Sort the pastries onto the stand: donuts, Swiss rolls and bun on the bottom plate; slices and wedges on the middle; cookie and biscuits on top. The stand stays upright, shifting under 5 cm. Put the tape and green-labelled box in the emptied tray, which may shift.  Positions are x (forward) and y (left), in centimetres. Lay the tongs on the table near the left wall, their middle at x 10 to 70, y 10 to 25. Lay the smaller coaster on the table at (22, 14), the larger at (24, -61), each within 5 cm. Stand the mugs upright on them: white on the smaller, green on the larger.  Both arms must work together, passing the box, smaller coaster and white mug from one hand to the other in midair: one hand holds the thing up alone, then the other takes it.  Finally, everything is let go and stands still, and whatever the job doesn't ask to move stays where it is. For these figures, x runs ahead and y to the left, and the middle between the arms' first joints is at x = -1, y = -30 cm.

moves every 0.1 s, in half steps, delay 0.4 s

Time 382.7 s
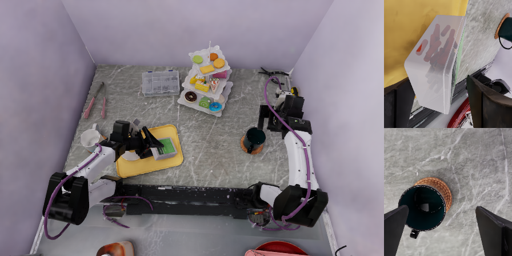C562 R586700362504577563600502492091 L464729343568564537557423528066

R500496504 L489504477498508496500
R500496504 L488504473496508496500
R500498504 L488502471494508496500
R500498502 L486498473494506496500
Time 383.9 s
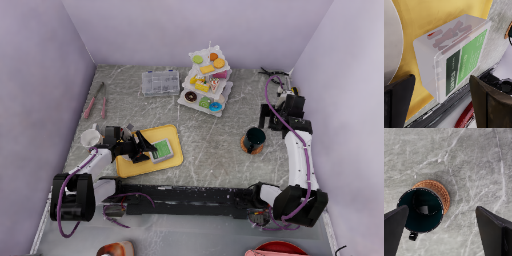C562 R586700362505577564600501490091 L456733341567564537558423528070

L507492486496504494500
L505494488496504496500
L503496490
L502498494
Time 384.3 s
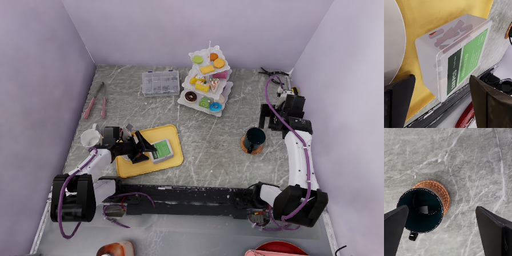C562 R587700362505577564600501490091 L456733340567564537558423528070

hold
L500496504
L500496506
L500496506
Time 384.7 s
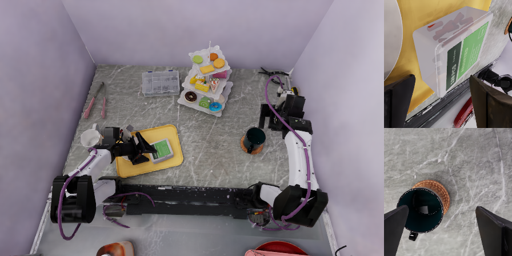C562 R587700362505577564600501490091 L456733338569564534557423529070

L500496506
L500496506
L500496506
L500496506
L500496506
L498492492498502500500
L493488478492504500500
L485472479496504502500
L477458483498502504500
L464458508511500513500
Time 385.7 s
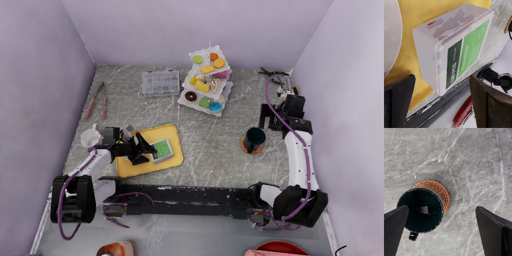C562 R587700362505576564600501490091 L456732338569564534557423528070

L454464529519500521500
L463484524513500519500
L454496533514498527500
L446502541516496531500
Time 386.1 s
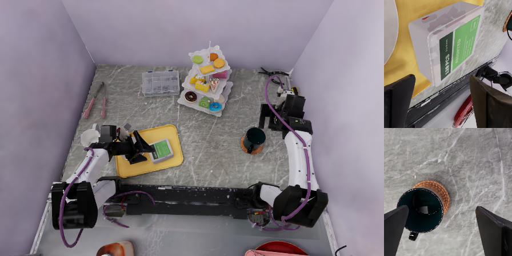C562 R587700362505576564600501490091 L453726339567564537559423525070

L446504543514496531500
L439500552516494535500
L435498554518494537500
L437498550516494535500
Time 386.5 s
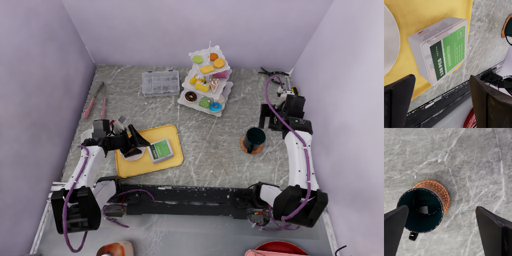C562 R587700362505576564600501490091 L448721345562565544566426516070

L429494554518494537500
L425492556518494541500
L427490554516492539500
L423486555518492541500
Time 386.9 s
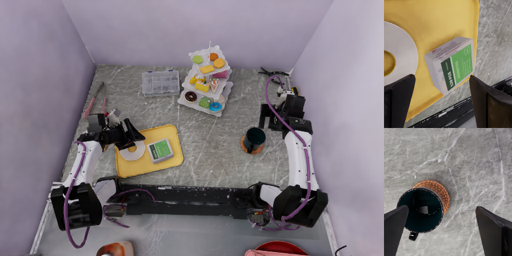C562 R587700362505576564600501490091 L440718353552568552575435510070

L417482557518490541500
L417484553516490539500
L413478555516490541500
L411476553517490543500
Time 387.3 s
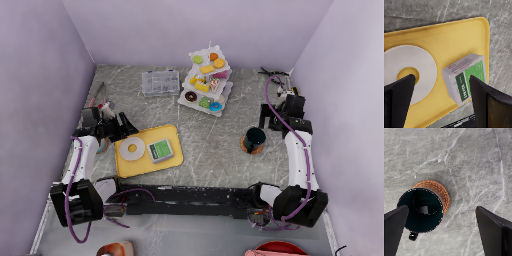C562 R587700362505576564600501490091 L432714360541570559584446506070

L413474551514490541500
L407470550515488543500
L403468548513488543500
L404468544513488543500
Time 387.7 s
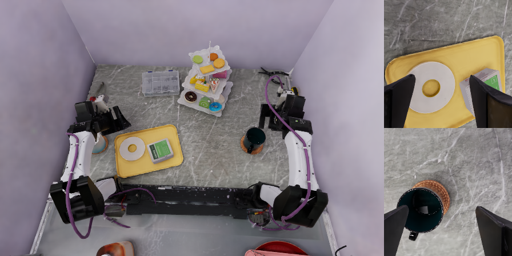C562 R587700362505576564600501490091 L422710367528570566591460505070

L395460546513486547500
L387452547513484549500
L398452542512484541500
L414458535510484533500
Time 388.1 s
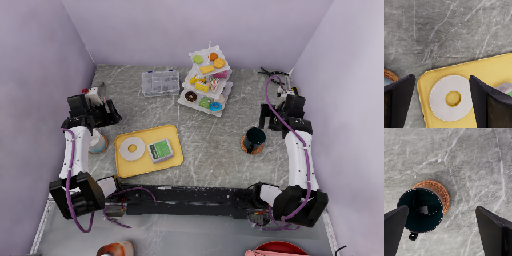C562 R587700362505576564600501490091 L411704373513568572597475505070

L441478521505488522500
L461492514503492516500
L471500512501492510500
L475502509500492508500
